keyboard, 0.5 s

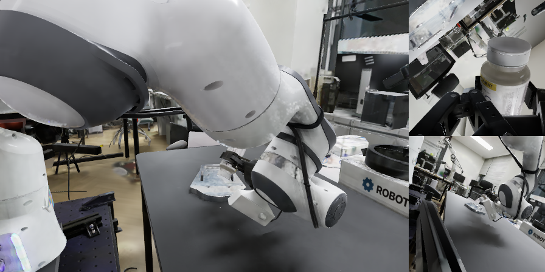R 74 262 719, -47 6 88, -69 -64 -33, 50. Camera 410, 0 25 97, 100 0 0

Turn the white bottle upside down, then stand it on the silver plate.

> a9 f9 w50 k29 e4 j45 x40
